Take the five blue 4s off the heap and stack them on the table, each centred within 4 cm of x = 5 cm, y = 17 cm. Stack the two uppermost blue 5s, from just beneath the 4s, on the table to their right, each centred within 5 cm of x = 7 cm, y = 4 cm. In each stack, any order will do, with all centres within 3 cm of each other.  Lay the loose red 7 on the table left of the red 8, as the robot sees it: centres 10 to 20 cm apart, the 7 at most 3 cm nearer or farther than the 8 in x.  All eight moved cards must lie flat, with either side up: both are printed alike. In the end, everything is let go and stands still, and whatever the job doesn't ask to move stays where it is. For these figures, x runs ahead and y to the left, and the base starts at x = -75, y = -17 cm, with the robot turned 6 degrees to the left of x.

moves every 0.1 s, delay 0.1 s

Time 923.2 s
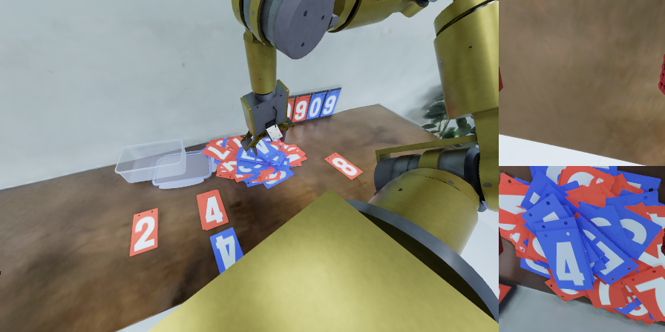C549 R516594347514595527412524459084e574507353 L350620260500600500581500558084e360596224 E465548

R490519515491497501500e504512511
R489524521490497502500e506515513
R489529528490497503500e508517514
R492533535490496503500e509519515
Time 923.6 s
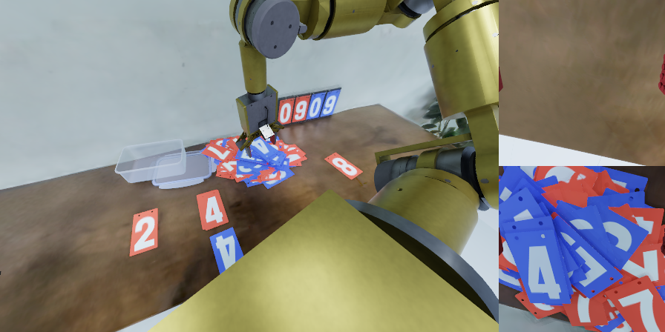C549 R511603355510599514414515451084e576512358 L350620260500600500581500558084e360596224 E465548

R496536541492496503500e510520515
R501538545494496504500e510520514
R507538547495496503500e511519512
R512537547497497502500e510518511
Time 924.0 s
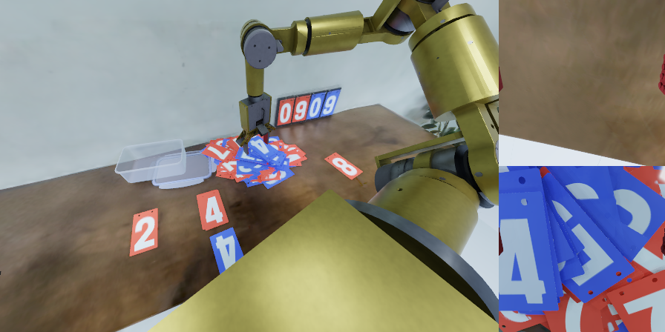C549 R509619373504600503418505443084e580520364 L350620260500600500581500558084e360596224 E465548

R515534543499496502500e510516509
R516529537500497501500e509513507
R514522528500498500500e506510505
R510513516e504505503
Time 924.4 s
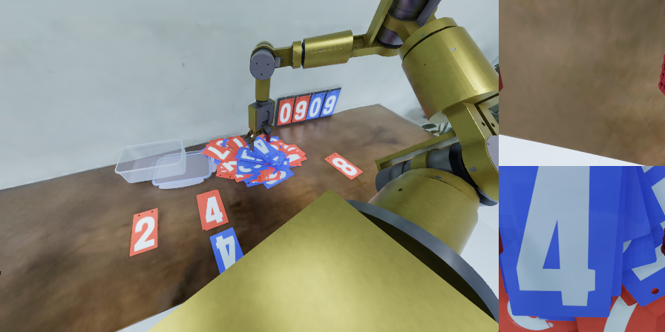C549 R514632390501600501421502438084e583526367 L350620260500600500581500558084e360596224 E465548

R505505506e503501501
R501501501
hold
hold
